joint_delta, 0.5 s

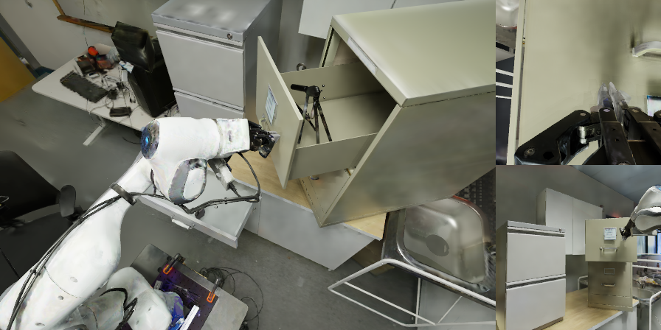R joints -12 -30 -3 -112 -18 139 20, 529 -189 599, 76 -40 -50, 47 88 1, 0. Camera 102 -346 1116, 49 28 -82, 50 -87 0

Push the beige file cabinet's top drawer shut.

R513645437623556541414500
